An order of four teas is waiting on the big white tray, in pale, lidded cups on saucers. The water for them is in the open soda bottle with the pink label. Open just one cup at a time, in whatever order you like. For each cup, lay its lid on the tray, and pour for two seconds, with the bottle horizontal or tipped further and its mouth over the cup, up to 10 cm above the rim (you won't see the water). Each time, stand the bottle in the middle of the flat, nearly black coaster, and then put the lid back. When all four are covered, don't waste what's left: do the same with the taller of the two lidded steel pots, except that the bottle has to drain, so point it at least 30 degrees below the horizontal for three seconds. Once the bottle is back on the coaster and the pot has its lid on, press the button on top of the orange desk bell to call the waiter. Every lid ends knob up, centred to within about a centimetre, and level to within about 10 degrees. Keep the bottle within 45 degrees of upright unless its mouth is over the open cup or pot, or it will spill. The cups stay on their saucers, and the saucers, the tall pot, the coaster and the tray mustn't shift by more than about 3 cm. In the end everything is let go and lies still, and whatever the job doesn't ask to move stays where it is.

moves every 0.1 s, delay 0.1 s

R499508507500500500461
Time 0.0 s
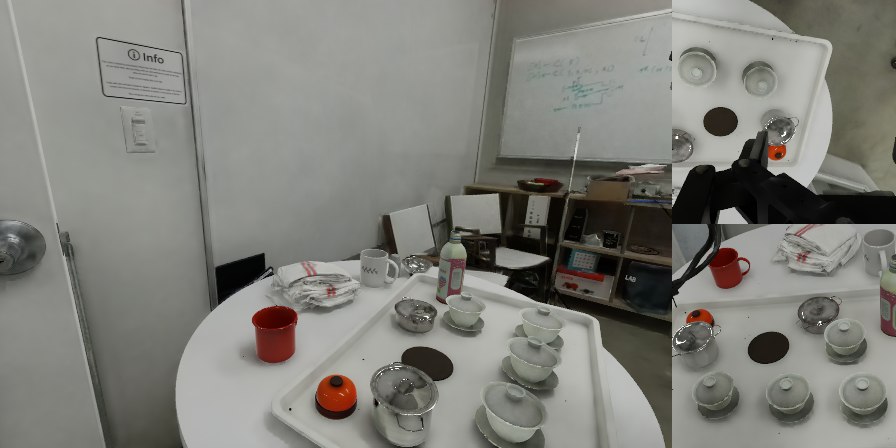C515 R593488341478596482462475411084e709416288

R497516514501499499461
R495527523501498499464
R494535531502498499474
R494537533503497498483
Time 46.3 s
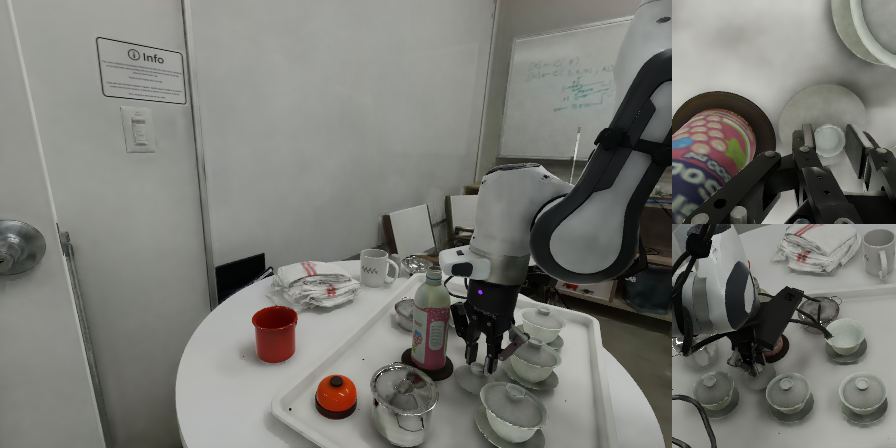C515 R564598375498600501558502419024e623443338

R512475492
R514485491498500497490
R514489491498500497490
R511490493
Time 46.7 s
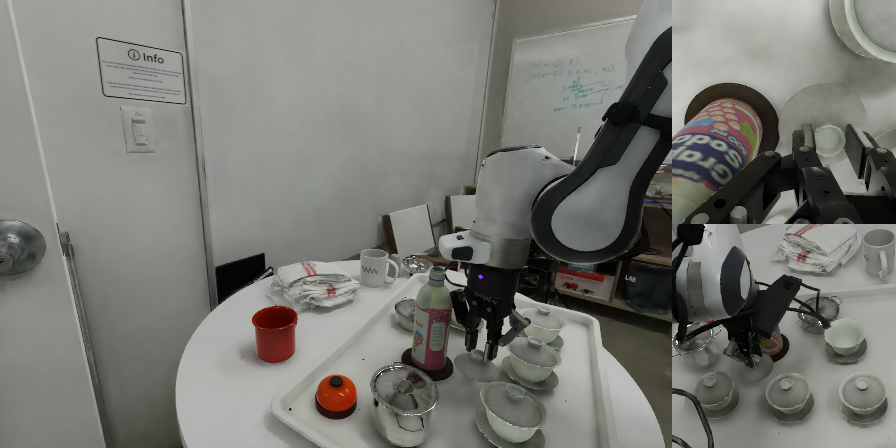C515 R565593374499600500558501419024e626439337

R507491496
R503493498
R501496500
hold
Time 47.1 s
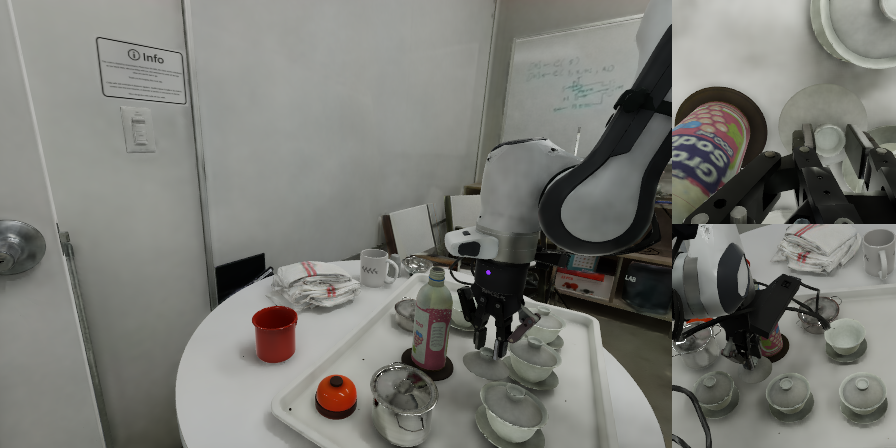C515 R567590373500600500558499419024e627437336

R499502501
R499503501
R498503501
R498503501
R498503501
R498503502
R498503502
R498503502
R500494507
R501486512
R504470522
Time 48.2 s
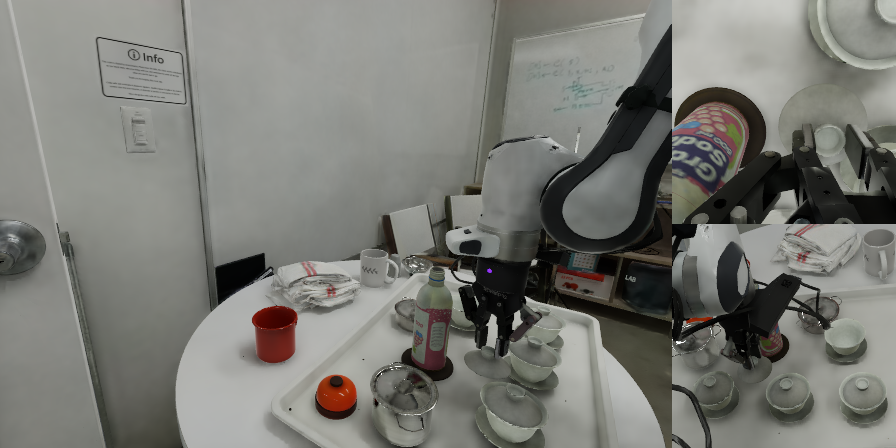C515 R567590374500600500558499419024e628436336

R507456530
R510449540
R512447547
R512460549
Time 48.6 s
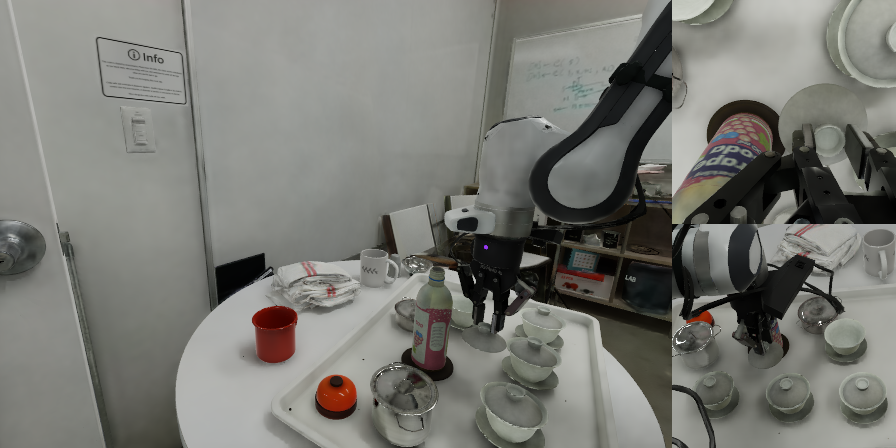C515 R569580385500600500557500418024e633432337

R511473549
R509486544
R507497543
R506505544
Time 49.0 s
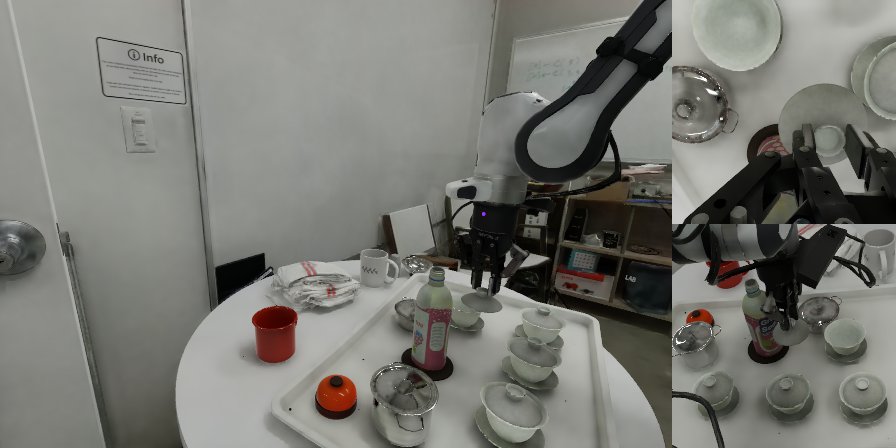C515 R573573397500600500557500418024e638430340

R504511545
R504519546
R503523546
R502525542
